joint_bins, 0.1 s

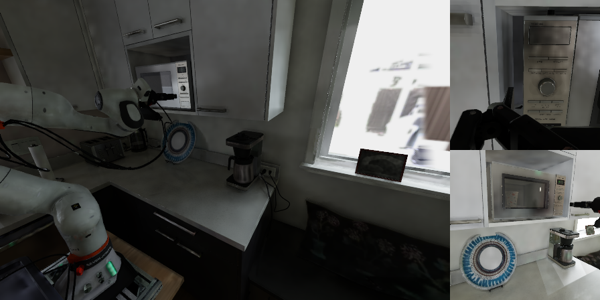R joints -12 -42 6 -147 -22 198 24, 517 20 610, 100 -1 -1, 1 100 0, 89. Camera -137 -681 646, 81 46 -36, 49 -87 -2

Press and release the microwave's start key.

done
